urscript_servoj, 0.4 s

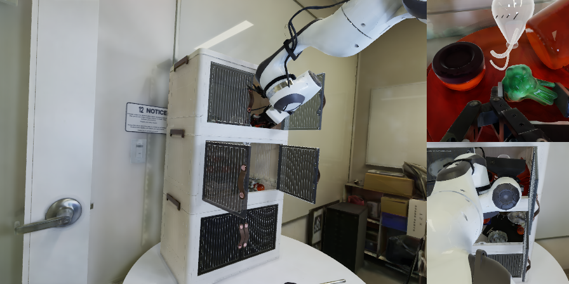R joints 17 26 -22 -95 87 177 106, 814 -123 575, 87 -7 -49, -12 -99 -7, 59. Camera 143 555 536, 82 -57 -3, -57 -82 6
servoj([0.2898, 0.4594, -0.3882, -1.6526, 1.5250, 3.0936, 1.8577])
rq_move(81)

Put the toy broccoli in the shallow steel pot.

servoj([0.3203, 0.2341, -0.3606, -1.8511, 1.6116, 3.1010, 1.6555])
rq_move(198)
